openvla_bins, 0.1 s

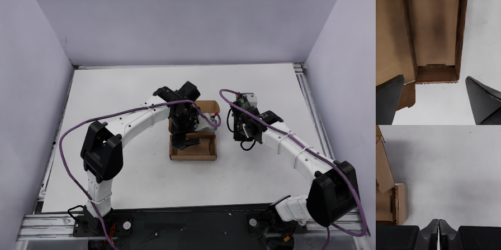R 194 40 955, 3 -1 100, 100 1 -3, 0. L -15 45 974, 35 50 79, -2 85 -53, 89. Camera 969, -1 -52 -85

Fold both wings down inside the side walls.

128 128 128 128 128 128 0 127 125 119 128 128 125 255
